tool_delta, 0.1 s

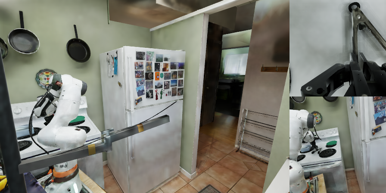R -842 558 1163, 1 98 21, 99 1 -12, 10. Camera 587, 0 20 98, 100 0 0

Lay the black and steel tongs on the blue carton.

R510490435499500499490
